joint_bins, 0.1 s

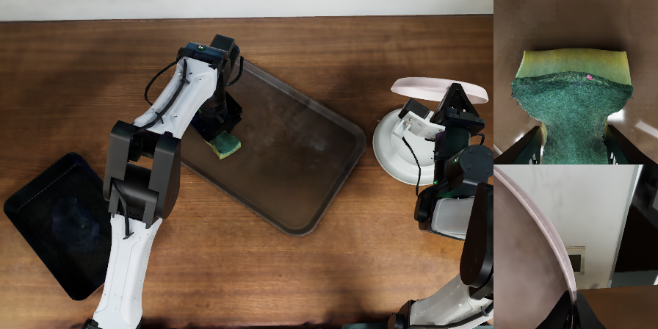R joints -18 103 28 80 -5 -88, 432 -366 203, 97 -21 9, -9 2 100, 4. L joints -21 142 120 -72 5 -56, 429 77 31, -11 -6 -99, 61 -80 -1, 44. Camera 17 33 921, 36 -2 -93, -2 -100 1

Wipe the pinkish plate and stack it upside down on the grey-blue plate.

128 135 128 134 128 128 0 128 128 127 128 128 128 191
